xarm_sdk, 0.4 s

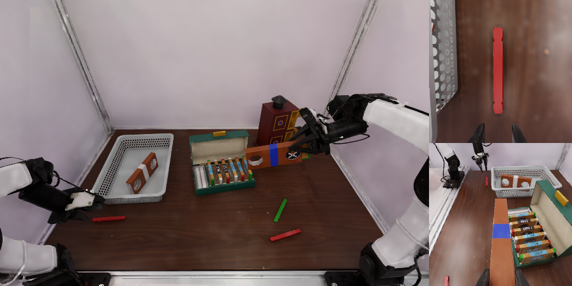R 297 -227 262, 0 91 -41, 100 0 0, 21. L 191 426 59, 19 -31 -93, -98 -7 -18, 26. Camera -176 10 659, 77 0 -63, 0 -100 0
right.set_servo_cartesian([296.6, -226.6, 262.0, 179.6, -65.9, 90.4])
right.set_gripper_position(189)
left.set_servo_cartesian([191.0, 426.5, 59.3, -169.2, -18.4, -89.5])
left.set_gripper_position(230)

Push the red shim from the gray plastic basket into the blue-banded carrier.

right.set_servo_cartesian([296.4, -226.9, 261.9, 179.9, -65.9, 90.2])
right.set_gripper_position(0)
left.set_servo_cartesian([196.7, 425.6, 31.6, -168.9, -18.0, -89.2])
left.set_gripper_position(233)
